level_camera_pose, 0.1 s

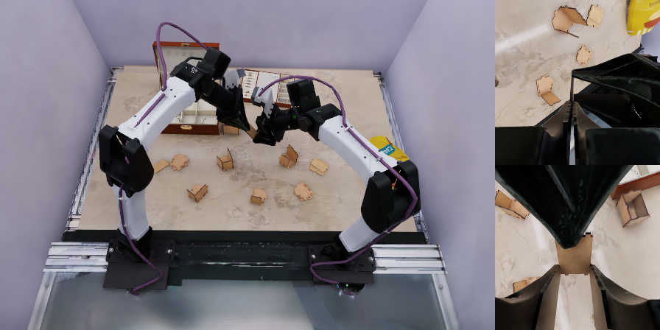R 43 766 507, -80 56 21, 30 7 95, 32. L 9 741 522, 65 76 9, 76 -63 -17, 2. Camera 960, 2 88 47, 100 -2 0
R511692377420556521530507595032 L502685380565576509576437483002

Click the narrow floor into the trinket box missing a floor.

R511692377420556521530507595050 L502685381565576509576437483000
